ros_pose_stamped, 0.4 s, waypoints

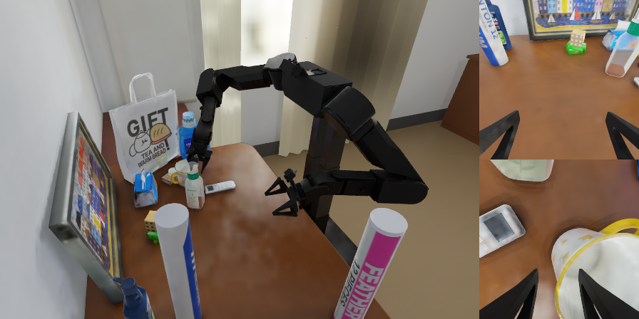R 521 -184 72, 25 8 -96, 85 -49 18, 44. L 356 196 148, 92 -19 -35, -19 -98 2, 93. Base. Camera 733 832 826, -31 -76 -56, -93 38 0
right_pose: {position: {x: 0.5209, y: -0.1840, z: 0.0719}, orientation: {x: 0.854, y: 0.503, z: 0.130, w: 0.031}}
right_gripper: {position: 0.0435}
left_pose: {position: {x: 0.3560, y: 0.1965, z: 0.1485}, orientation: {x: 0.818, y: -0.074, z: 0.567, w: 0.063}}
left_gripper: {position: 0.0934}
base: {forward: 0.0000, left: 0.0000, turn_left: 0.000}

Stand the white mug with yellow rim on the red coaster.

right_pose: {position: {x: 0.5121, y: -0.1935, z: 0.1628}, orientation: {x: 0.880, y: 0.435, z: 0.187, w: 0.030}}
right_gripper: {position: 0.0446}
left_pose: {position: {x: 0.3560, y: 0.1963, z: 0.1484}, orientation: {x: 0.818, y: -0.074, z: 0.567, w: 0.063}}
left_gripper: {position: 0.0947}
base: {forward: 0.0000, left: 0.0000, turn_left: 0.001}
